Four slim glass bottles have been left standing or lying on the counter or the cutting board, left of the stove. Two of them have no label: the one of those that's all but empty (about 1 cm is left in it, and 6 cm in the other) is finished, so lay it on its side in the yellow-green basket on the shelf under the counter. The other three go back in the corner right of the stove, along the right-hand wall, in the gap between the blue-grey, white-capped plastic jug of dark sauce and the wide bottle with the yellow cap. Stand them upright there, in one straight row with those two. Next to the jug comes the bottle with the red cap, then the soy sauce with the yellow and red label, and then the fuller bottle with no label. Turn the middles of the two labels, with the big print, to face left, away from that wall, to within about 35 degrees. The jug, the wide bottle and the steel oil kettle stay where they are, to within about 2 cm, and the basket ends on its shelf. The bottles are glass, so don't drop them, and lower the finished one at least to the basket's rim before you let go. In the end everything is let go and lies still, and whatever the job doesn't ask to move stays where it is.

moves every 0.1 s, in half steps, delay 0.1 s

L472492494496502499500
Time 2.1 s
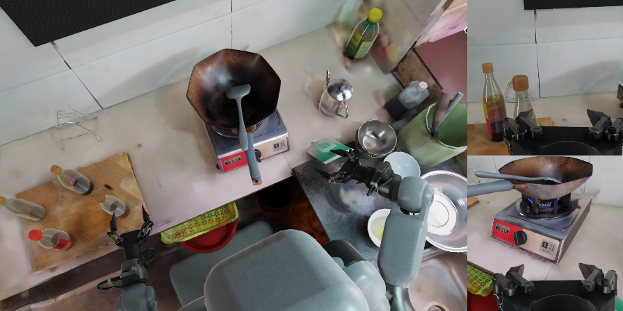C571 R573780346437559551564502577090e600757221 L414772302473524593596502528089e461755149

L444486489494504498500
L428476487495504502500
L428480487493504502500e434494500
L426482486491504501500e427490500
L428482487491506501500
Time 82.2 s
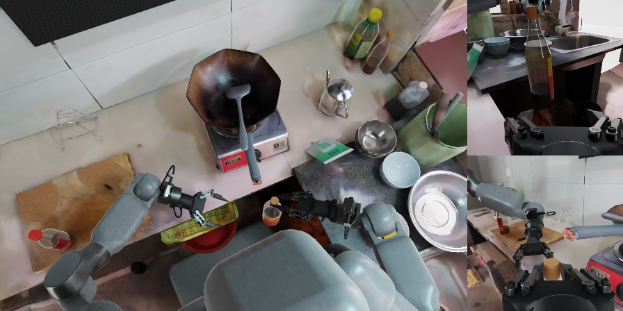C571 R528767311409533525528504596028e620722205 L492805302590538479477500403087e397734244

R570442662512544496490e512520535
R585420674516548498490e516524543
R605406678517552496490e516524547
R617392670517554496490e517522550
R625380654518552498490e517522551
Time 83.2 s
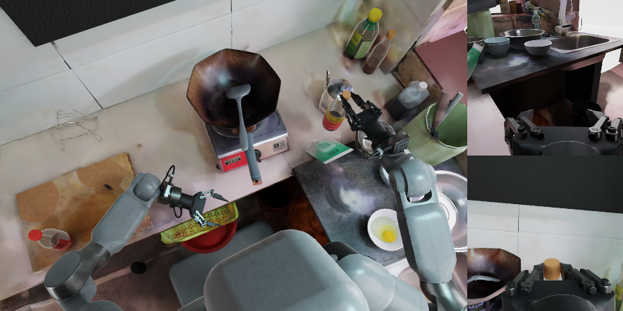C571 R582723381464523591591489539028e626731224 L492805302590538479477500403087e397734244

R540452520506512500490e504504519
R518476509504506500490e502502507
R507490505
R501494503
R499494502
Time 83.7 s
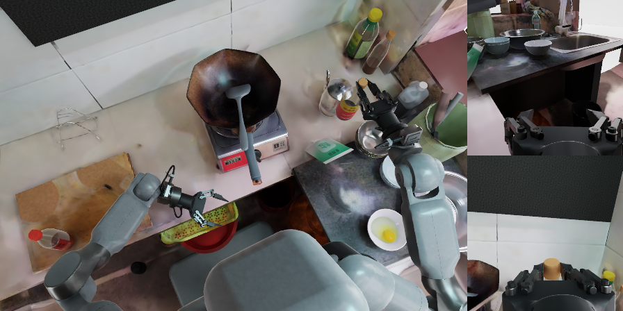C571 R589716384472520594594488531028e627732227 L492805302590538479477500403087e397734244

R500494500
R500494500
R502496501
R502496501
R502496501
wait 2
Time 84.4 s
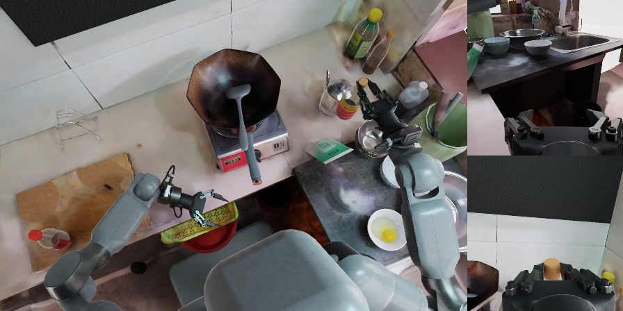C571 R589715384472520594594488530028e627733227 L492805302590538479477500403087e397734244

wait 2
R510500506502502501490e499504502
R538498519504510501490e493516508
R579504535505520504490e485534518
R615510547508528507490e474550529
R645518556509536510490e466562538
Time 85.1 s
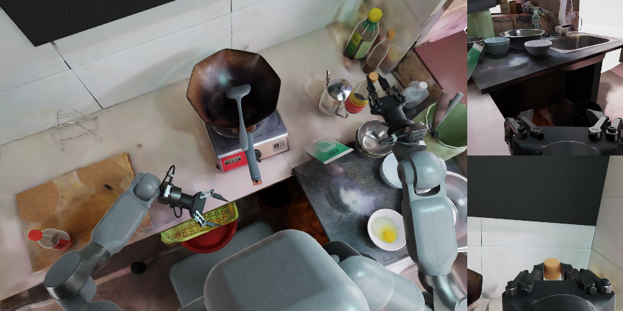C571 R600714389481515597597487521028e625737231 L492805302590538479477500403087e397734244

R664532559508542514490e456572552
R670548559507546516490e447576565
R668568559506548517490e437578579
R655588560504548519490e430574591
R630606563499546519490e423566603
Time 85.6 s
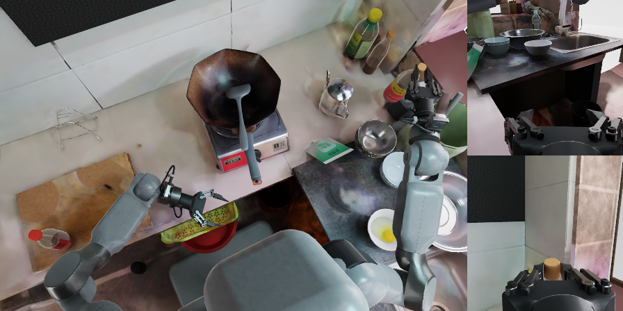C571 R644726403521509597598496479028e613754246 L492805302590538479477500403087e397734244

R596618567497540518490e417554614
R564624572493536517490e413542619
R529618580492532516490e412526622
R496600588490526513490e413510625
R466582592489520511490e416496622
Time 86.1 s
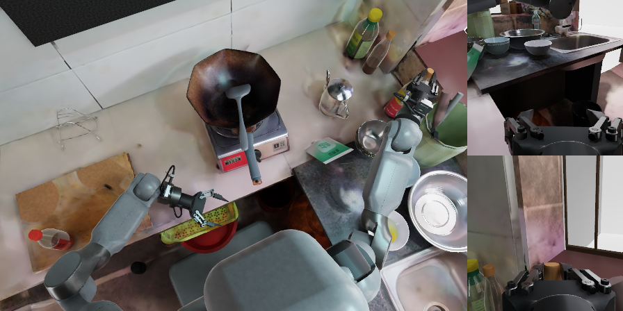C571 R666754419553518583584504446028e593765273 L492805302590538479477500403087e397734244

R449558594490516509490e421484615
R436536593492512505490e426474607
R429514588492508503490e436468593
R431502578493506502490e446466578
R439492564e456468562
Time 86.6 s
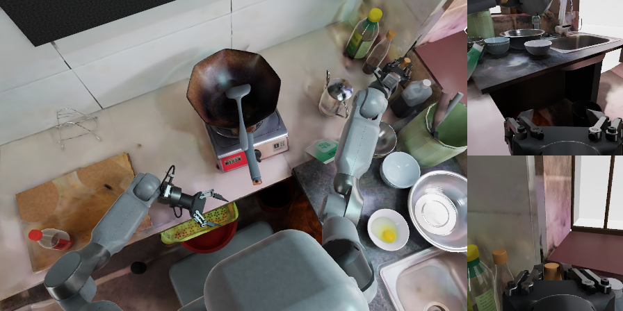C571 R655766439563527572575502434027e575761299 L492805302590538479477500403087e397734244

R451488550496500499490e468474543
R467492530e481484527
R481494516e491492512
R492500505
R492502503
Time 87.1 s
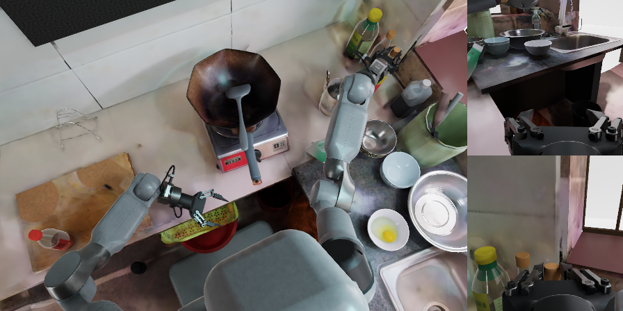C571 R648764447564528571574501433027e569756307 L492805302590538479477500403087e397734244

R492502503
R495500502
R495500502
R495498502
R497498503
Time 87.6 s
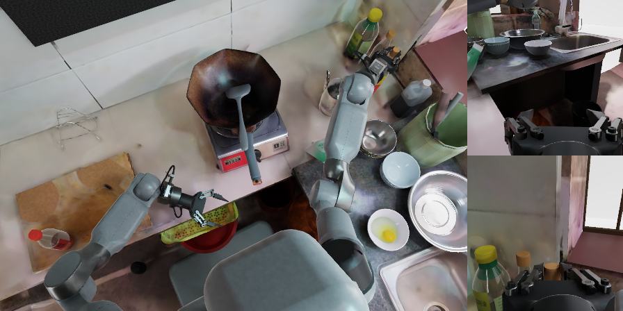C571 R648764447564529571574500433027e569756307 L492805302590538479477500403087e397734244

hold
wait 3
R504502501
R507502505
R509502505
R510500506
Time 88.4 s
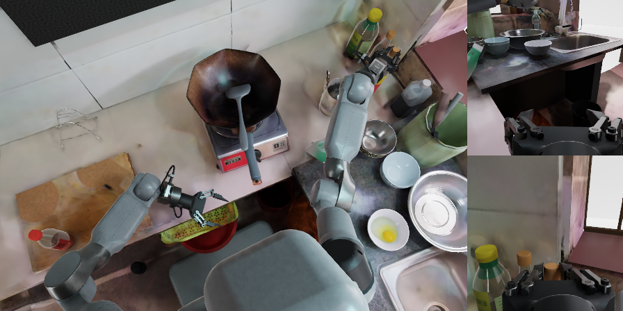C571 R648765448564529571574500433027e570755308 L492805302590538479477500403087e397734244

R510500506
R510500506
R510500506
R510502506
R510502506
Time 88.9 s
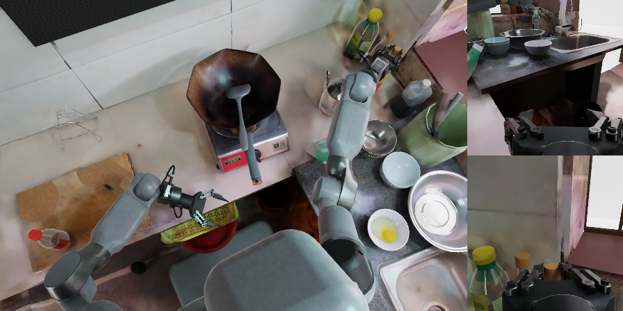C571 R650765449564529571574500433027e571754309 L492805302590538479477500403087e397734244

R509500505
R509500505
R507500505e517496500
R509500504e517494500
R512500502
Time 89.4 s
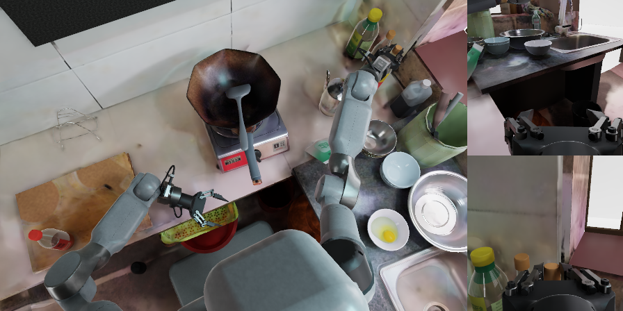C571 R651765451564529571574500433027e573752311 L492805302590538479477500403087e397734244

R514502503
R510502506
R510502506
R510500506
R510500506
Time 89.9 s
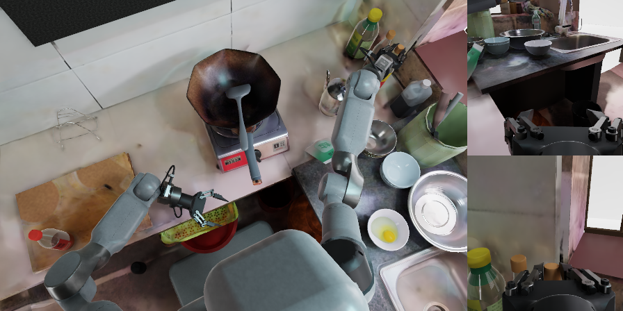C571 R654766452564529571574500433027e575751312 L492805302590538479477500403087e397734244

R510500506
R510502506
R509502505
R509500505e518492503
R507498505e519494501
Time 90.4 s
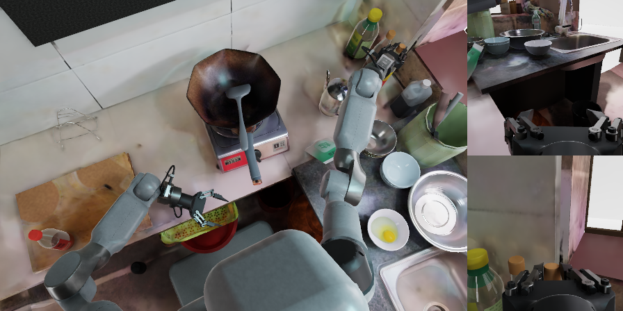C571 R656767454564529571574500433027e576749313 L492805302590538479477500403087e397734244

R508502501
R505508498
R503512497
R501510498
R501512498
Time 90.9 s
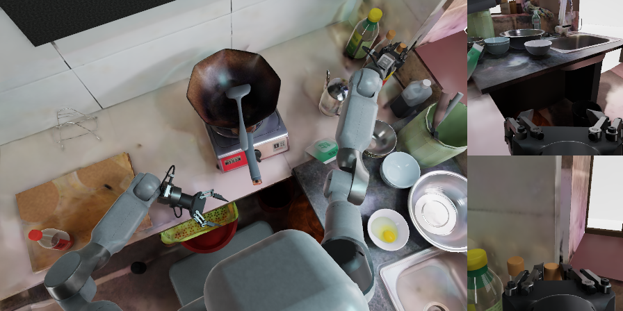C571 R657767454564528571574500433027e578748313 L492805302590538479477500403087e397734244

R500512500
R500514500
R500500500
hold
hold
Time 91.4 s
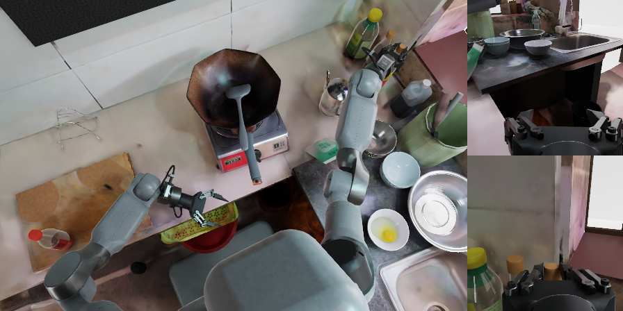C571 R657768454564528571574500433027e578748313 L492805302590538479477500403087e397734244

hold
hold
R500500500502500501518
R502500501503500499518
R500502500500500500516
R499514497497500501506
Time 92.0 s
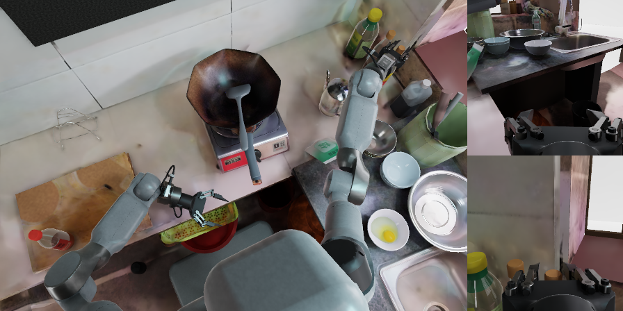C571 R657767455564527572574501433042e578748313 L492805302590538479477500403087e397734244

R498508499
R498506499
R498506499
R492488493
R487470484
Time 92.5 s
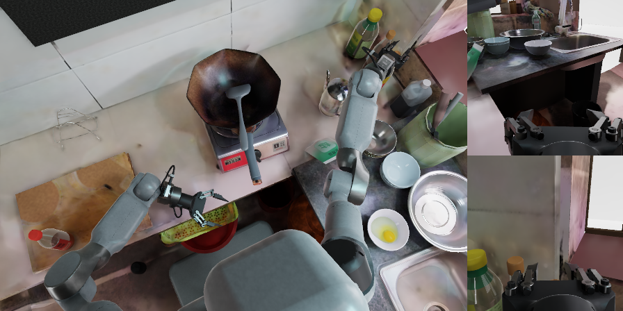C571 R657768454564528571574500433045e578748313 L492805302590538479477500403087e397734244

R477440476501500498515
R472426468500500500515
R479448481504500501510
R493480495
R499504497
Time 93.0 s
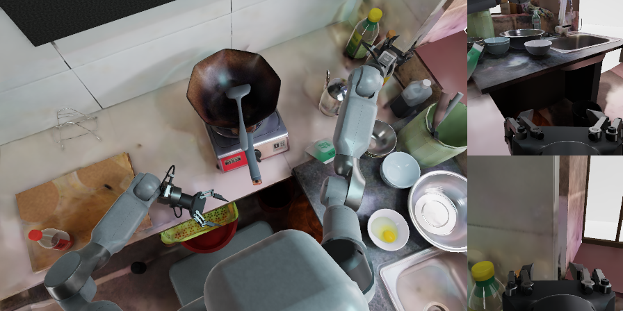C571 R652756449564528571574500433059e576752309 L492805302590538479477500403087e397734244

hold
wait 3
L499498502e500502500
L502494505499496497500e500508494
L505488510499492491500e502516484
L503484514497486486500e504526474
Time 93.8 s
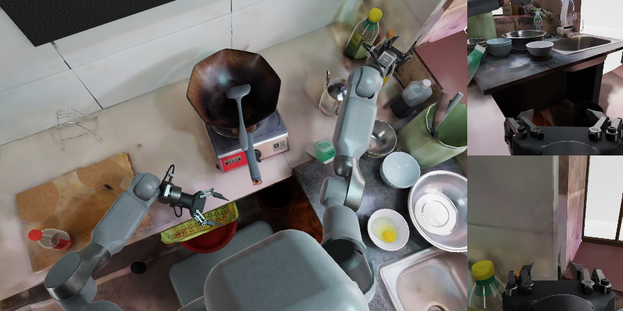C571 R652756449564528571574501433059e576753309 L492803304591536480479501402087e397735243

L497482520496482483500e504534463
L489480524496478481500e505538453
L480476529497474480500e507542443
L469476531495470479500e510544435
L454478531493466478500e511544427
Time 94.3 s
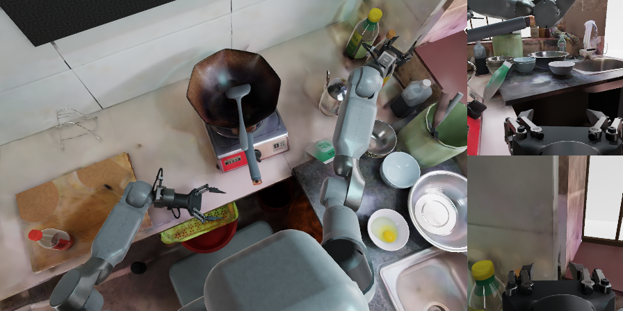C571 R652756449564528571574501433059e576753309 L491798310598520497497500400087e399744232

L434484526492462476500e514542420
L414490522492458477500e516538414
L396500513493458480500e518534408
L380504505492456482500e519528407
L365512493491454484500e520522403
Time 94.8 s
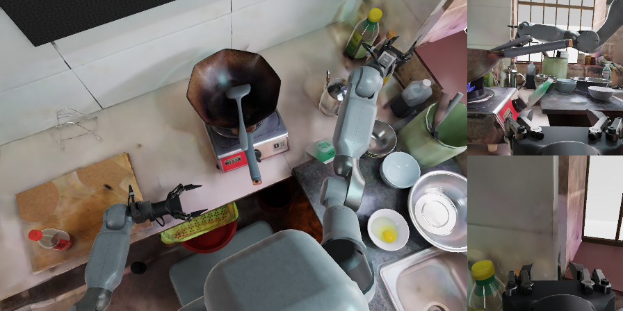C571 R652756449564528571574501433059e576753309 L471794316595501531531492405087e403754211

L350516476491454486500e521514401
L342520460491454490500e521508401
L333522444490454492500e521500401
L332520431490456494500e520492405
L332518418490458498500e518486408
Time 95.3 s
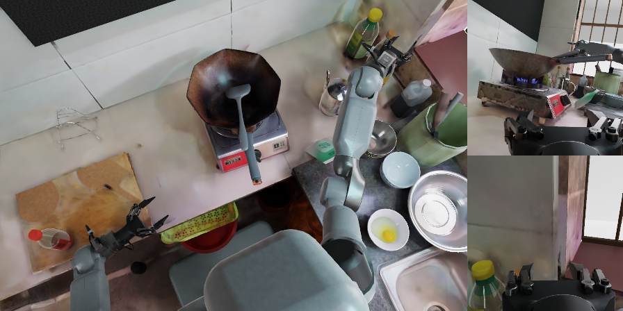C571 R652756449564528571574501433059e576753309 L432798307575496566565480426087e409756187

L336512409490460503500e519480413
L345506401490462503500e517474418
L356496397492466505500e514470426
L368490397491470507500e511468433
L379482402493472508500e510468442
